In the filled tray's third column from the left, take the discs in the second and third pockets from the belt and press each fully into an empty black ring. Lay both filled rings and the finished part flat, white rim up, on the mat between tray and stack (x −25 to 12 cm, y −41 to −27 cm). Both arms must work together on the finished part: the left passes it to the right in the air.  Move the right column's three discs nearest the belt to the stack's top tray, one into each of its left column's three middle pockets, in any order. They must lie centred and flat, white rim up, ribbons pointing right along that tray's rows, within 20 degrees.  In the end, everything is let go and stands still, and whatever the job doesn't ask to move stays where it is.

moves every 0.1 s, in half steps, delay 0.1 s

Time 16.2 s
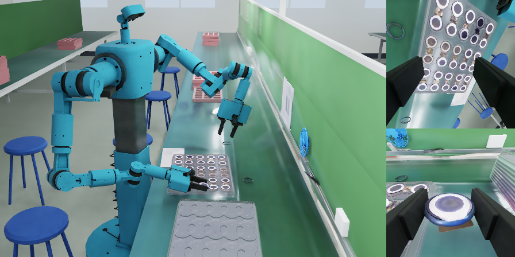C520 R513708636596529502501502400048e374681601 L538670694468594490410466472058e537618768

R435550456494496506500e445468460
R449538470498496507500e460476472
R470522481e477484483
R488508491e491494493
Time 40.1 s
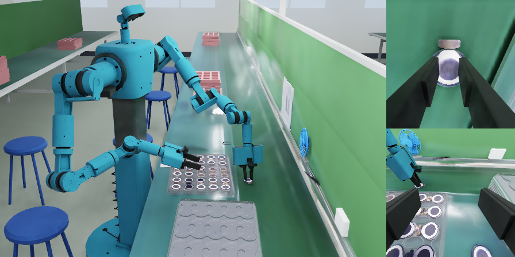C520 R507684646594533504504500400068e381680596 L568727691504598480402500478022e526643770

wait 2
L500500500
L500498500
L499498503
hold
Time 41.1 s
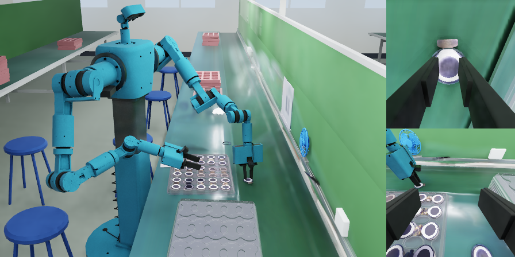C520 R507684646594533504504500400068e381680596 L568725691504598480402500479022e526643770

hold
hold
L500502500500500500537
L498504501500500500537
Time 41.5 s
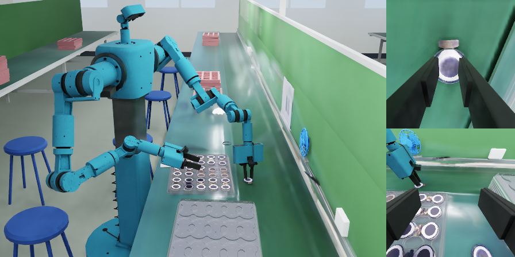C520 R507684646594533504504500400068e381680596 L568724691504598480402500479028e526643770

L496504501500500500525
L499504503500500500509
L499504503
hold
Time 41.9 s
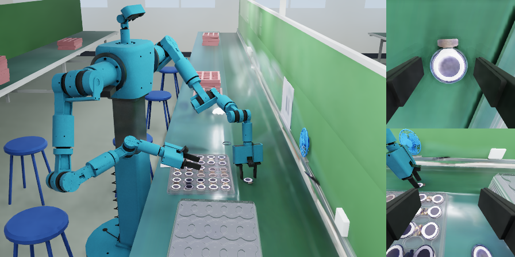C520 R507684646594533504504500400068e381680596 L568725691504598480402499478059e526644771

L499502503
hold
L500500500
L499496498
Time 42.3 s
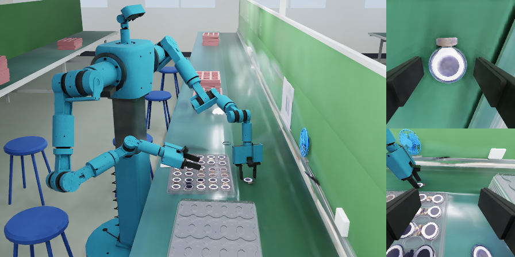C520 R507684646594533504504500400068e381680596 L567725691504598479402499478059e526644771

L499496498
L499498498
L499500498
L500504500
L500506500
L500504500
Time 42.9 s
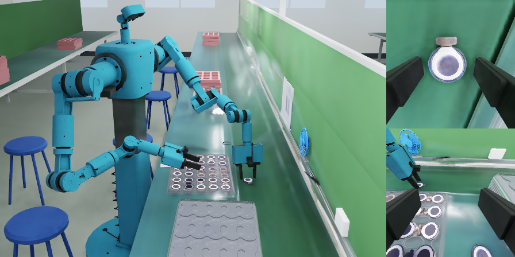C520 R507684646594533504504500400068e381680596 L567725691504598480402499478059e526644771

L497504499
L497504499
L500506500
L500506500
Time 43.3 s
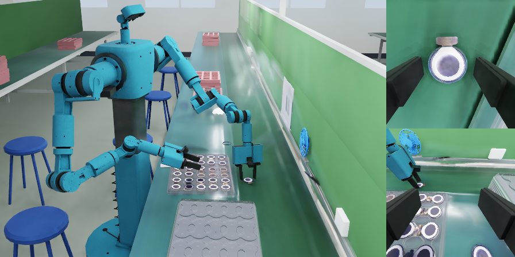C520 R507684646594533504504500400068e381680596 L567726691504598480402499478059e526644771

L499504498
L499504498
L500504500
L500504500
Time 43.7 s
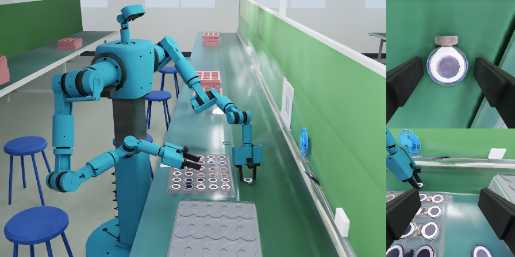C520 R507684646594533504504500400068e381680596 L567727691504598480403499478059e526644771

hold
L500502500
L500504500
hold
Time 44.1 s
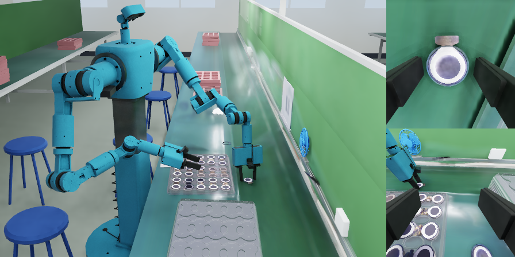C520 R507684646594533504504500400068e381680596 L567728691504598480403499478059e525644771

hold
hold
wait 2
L500502500500500500483
L500502500500500500483
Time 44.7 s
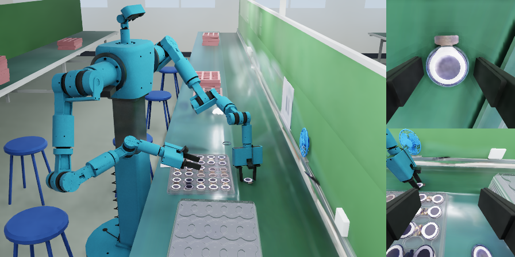C520 R507684646594533504504500400068e381680596 L568728691504598480403499478055e525645771

L498500501500500500493
L498500501500500500495
L498496501500500500495
L500498500500500500495
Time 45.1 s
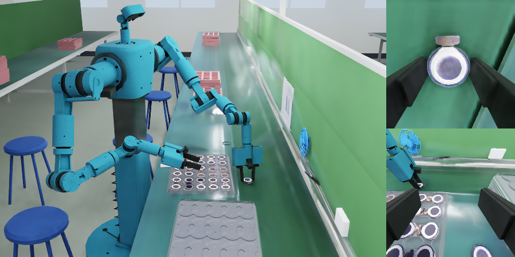C520 R507684646594533504504500400068e381680596 L567727691504598479402499478048e525645771

L501494497500500500505
L503488497
L504488501
L506490504
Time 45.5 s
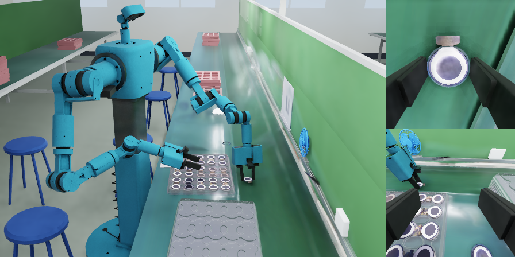C520 R507684646594533504504500400068e381680596 L567726691504598480402500479048e526644771

L499476503
L494460500
L470440500
L448424502
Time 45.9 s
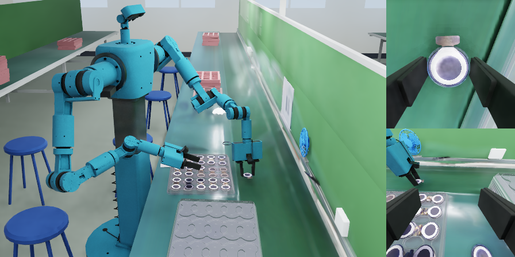C520 R507684646594533504504500400068e381680596 L566719691504598480402499478048e527644772

L470454498
L496492499
hold
hold
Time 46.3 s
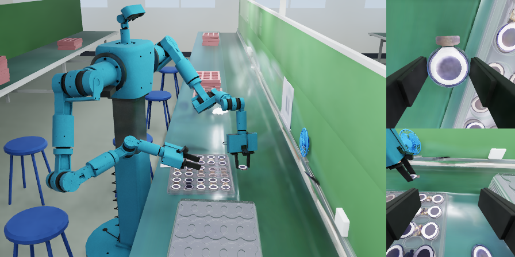C520 R507684646594533504504500400068e381680596 L560710691504598479402499478048e528645775

hold
L490488497499496504500e504496501
L463454492494492517500e513488508
L435416490487490528500e525480521
L418392496487490535500e531474527
L412386509491494533500e530470525
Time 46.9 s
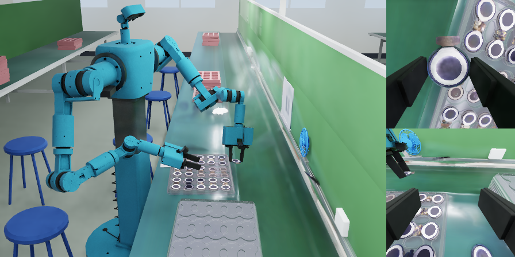C520 R507684646594533504504500400068e381680596 L546696690486595473406478472048e531642778

L421400518495498527500e525474523
L453436517497500516500e516482514
L485476505e506492506
hold
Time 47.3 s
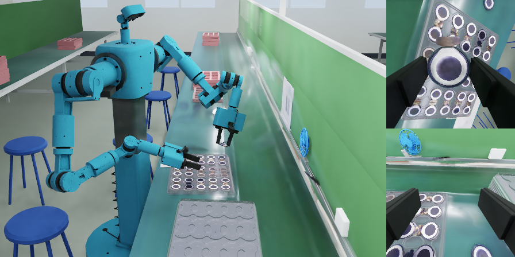C520 R507684646594533504504500400068e381680597 L535681692474592470410465472048e535638782

hold
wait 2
R512500521500496500500e516508514
R544498580501488502500e554522550
R572484646501476502500e599532592
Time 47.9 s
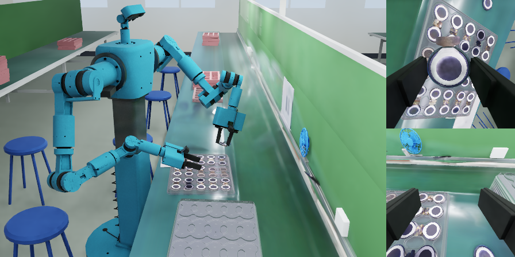C520 R510685650594534506506500400068e384681600 L535681692474592470411465472048e536638782

R580462686502468499500e619526610
R568448682501468497500e613512606
R541454625501478496500e575502573
R516478550501492497500e530498530
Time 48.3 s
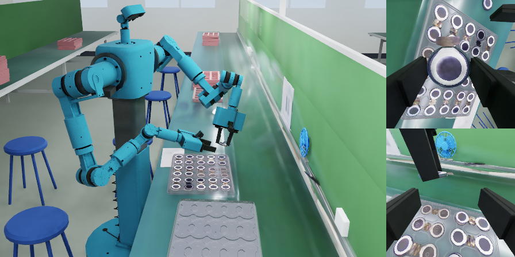C520 R524678685590534526528500404068e404686619 L535681692474592470411465472048e536638782

R503494509
hold
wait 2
R527508509e521496510
R573520525e555488523
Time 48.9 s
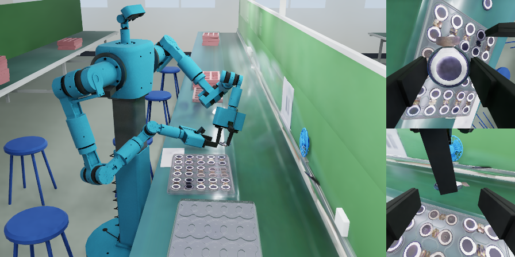C520 R526677689590534528530499405068e409685623 L535681692474592470411465472048e536638782

R580518526e562486524
R541504513e533492514
R507500502
hold
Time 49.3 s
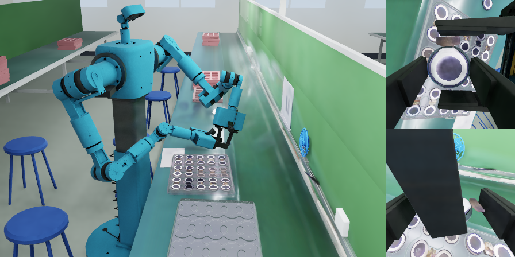C520 R537680693590534528530499405068e417684626 L535681692474592470411465472048e536638782

hold
hold
R500500500500500500475
R500500500500500500475
R500500500500500500487
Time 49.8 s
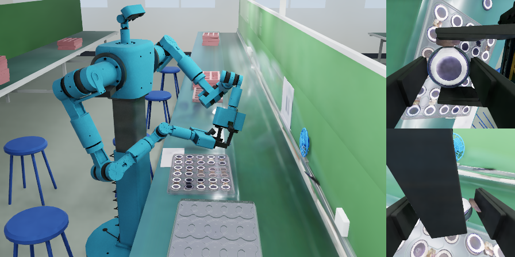C520 R537680693590534528530499405053e417684626 L535681692474592469411465472048e536638782

R500500500500500500495
R500500500500500500495
hold
R500500500500500500506
hold
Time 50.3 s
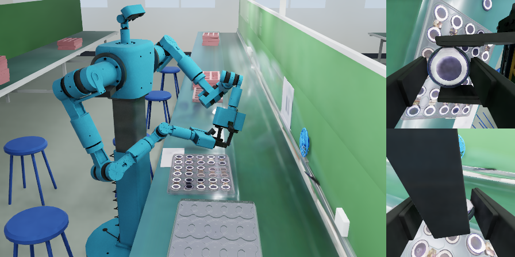C520 R537680693590534528530499405048e417684626 L535681692474591469411465472048e536638782

hold
hold
L500500500500500500514
L500500500500500500510
hold
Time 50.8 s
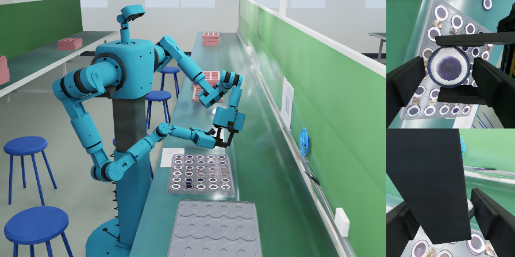C520 R537680693590534528530499405048e417684626 L535681692474591469411465472057e536638782

hold
hold
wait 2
L515458505
L529416511
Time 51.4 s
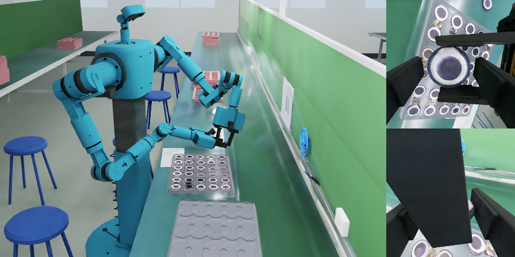C520 R537680693590534528530499405048e417684626 L535679693473592470411465472059e536637782

L520442503
L508484497
hold
hold
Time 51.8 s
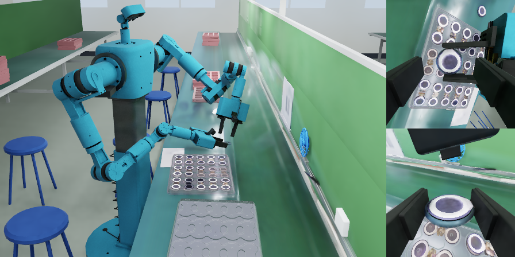C520 R537680693590534528530499405048e417684626 L539669693474591469411465472059e539631781

hold
R500504494500502500500e497502497
R498510471502508499500e484504491
R494520443506514498500e465508479
R490532419508518497500e448510468
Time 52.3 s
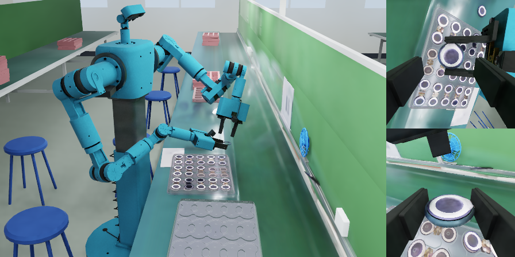C520 R537681689591533525526501403048e414684624 L539669693474591469411465472059e539631781

R480540399505520496500e433510461
R467544386504522494500e420508455
R455550382504520494500e409502450
R443552384502516495500e404496446
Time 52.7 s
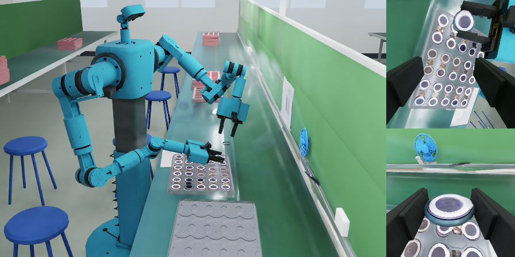C520 R532688667595527512511505401048e399686615 L539669693474591469411465472059e539631781

R430552389498514494500e399488443
R420554402497508497500e397480444
R412556415e397472444
R408558427494500502500e402464446
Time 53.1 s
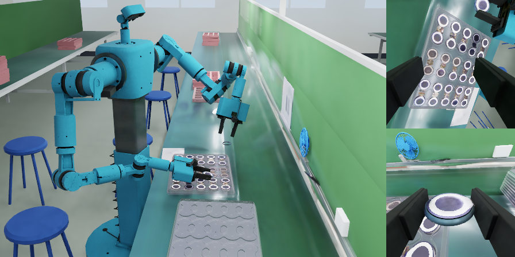C520 R517698645597523504503506400048e378682604 L539669693474591469411465472059e539631781

R405554439491496505500e409458448
R406554453493492509500e417454454
R414550461495490508500e429454458
R423548469495490510500e442458464
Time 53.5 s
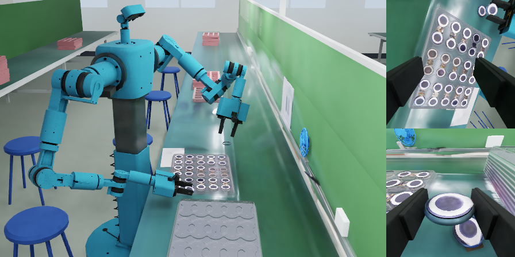C520 R497709633596527507507502400048e359674593 L539669693474591469411465472059e539631781

R434540475495492510500e456464471
R449530482496494508500e467472480
R471518489498496505500e483484489
R490506495e494494496
